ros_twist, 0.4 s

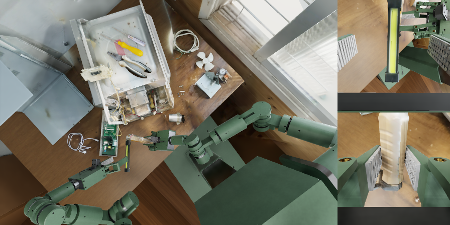R 370 208 97, 28 56 -78, 72 -66 -21, 29. L 378 330 250, -8 -56 -83, -39 -75 54, 85. Camera 385 54 1083, 4 -3 -100, -58 -82 0

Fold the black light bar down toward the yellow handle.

right_twist: {linear: {x: 0.000, y: 0.000, z: 0.000}, angular: {x: 0.00, y: 0.00, z: 0.00}}
right_gripper: {position: 0.000}
left_twist: {linear: {x: 0.000, y: -0.007, z: 0.003}, angular: {x: -0.06, y: 0.00, z: -0.03}}
left_gripper: {position: 0.085}
